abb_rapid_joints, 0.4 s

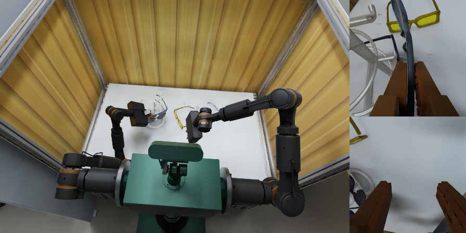R joints 33 96 137 103 118 -32 -15, 326 -57 207, 9 21 -97, -98 -16 -12, 31. L joints -105 -114 108 -129 -14 113 46, 463 167 149, 36 -65 -67, -93 -32 -18, 5. Camera -179 0 1198, 53 2 -85, 7 -100 2
T_ROB_R: MoveAbsJ [33.2,95.6,137.2,103.2,118.2,-31.9,-14.5], vmax, fine, tool0;
T_ROB_R: g_MoveTo 31.2;
T_ROB_L: MoveAbsJ [-105.5,-114.1,108.1,-128.6,-13.9,113.4,46.4], vmax, fine, tool0;
T_ROB_L: g_MoveTo 4.7;

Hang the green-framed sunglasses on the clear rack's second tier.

T_ROB_R: g_MoveTo 31.8;
T_ROB_L: MoveAbsJ [-107.1,-112.3,106.0,-125.9,-15.1,111.1,48.4], vmax, fine, tool0;
T_ROB_L: g_MoveTo 1.5;
